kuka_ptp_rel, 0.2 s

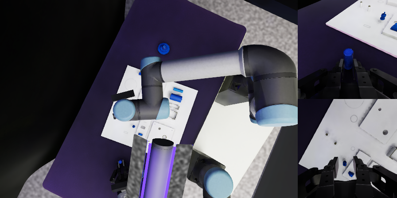R joints -153 -71 97 -115 -90 78, 463 140 167, -1 1 -100, -77 -63 0, 28. L joints -154 -59 140 -187 -140 69, 404 386 29, 49 -61 -62, -77 -63 1, 15. Camera 373 134 1343, 3 -7 -100, -91 -42 0

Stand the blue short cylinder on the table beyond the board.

L: PTP_REL {A1 0.01, A2 0.33, A3 -0.07, A4 -0.24, A5 0.00, A6 0.01}
L: GRIP(0.0)
